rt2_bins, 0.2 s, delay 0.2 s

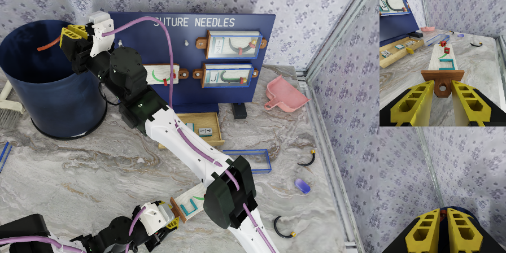R 517 193 362, 66 72 22, 75 -62 -25, 11. L 199 -42 57, 49 -80 -34, -85 -52 0, 28. Camera -1 2 841, 51 -11 -85, -4 -99 11

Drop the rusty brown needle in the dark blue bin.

0 127 128 127 128 128 128 255 128 128 128 128 128 128 216
